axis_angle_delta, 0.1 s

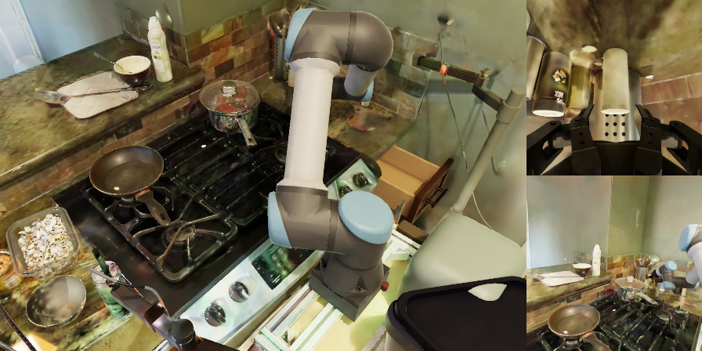R 562 652 310, 44 69 -57, -84 54 0, 45. Camera -534 -210 1052, 52 50 -69, 69 -72 0

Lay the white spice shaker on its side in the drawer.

position: 0.5 1.1 -1.7; rotation: -0.66 -0.25 -0.71 0.1; gripper: 4.5
